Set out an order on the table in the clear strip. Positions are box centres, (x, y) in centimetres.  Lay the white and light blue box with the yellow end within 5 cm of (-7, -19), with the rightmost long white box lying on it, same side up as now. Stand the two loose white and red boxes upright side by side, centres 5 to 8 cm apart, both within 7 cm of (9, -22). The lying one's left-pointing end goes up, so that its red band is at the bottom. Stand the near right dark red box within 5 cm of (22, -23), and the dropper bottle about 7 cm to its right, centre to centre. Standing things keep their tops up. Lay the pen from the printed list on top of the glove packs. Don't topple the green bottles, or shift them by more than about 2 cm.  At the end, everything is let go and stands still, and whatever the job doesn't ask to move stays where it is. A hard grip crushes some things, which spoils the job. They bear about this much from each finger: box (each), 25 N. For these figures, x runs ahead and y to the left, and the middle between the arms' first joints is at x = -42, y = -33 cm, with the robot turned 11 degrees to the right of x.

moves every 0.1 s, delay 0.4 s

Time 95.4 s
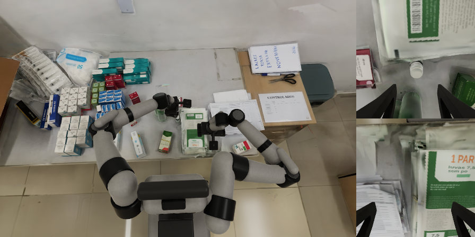C566 R543757339500600500400500499089e604700279 L500764373526597498496499400048e432682315

L500502501
L500502501
L499502500
hold
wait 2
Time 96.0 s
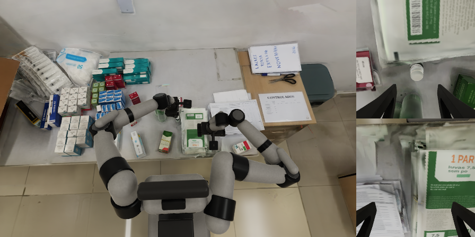C566 R543757339500600500400500499089e604700279 L501764373526597498496499400048e432682315

hold
L502505500
L503509500
L505519498
L506526498
L506526498
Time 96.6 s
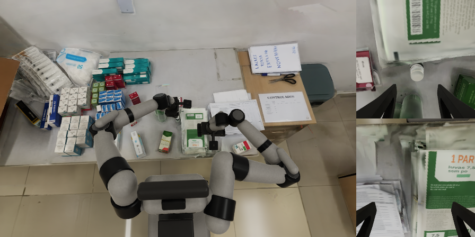C566 R543757339500600500400500499089e604700279 L501765373526597498496500400048e433683315

L505521498
L504510500501500500495
L502503500501500500495
L501499500500500500492
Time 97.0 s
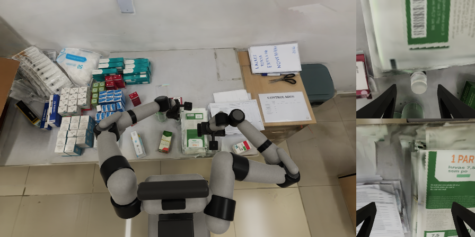C566 R543757339500600500400500499089e604700279 L502773373526597498496499400048e434687316

L501499500500500500492
L501499500500500500492
L501499500500500500492
L501499500500500500492
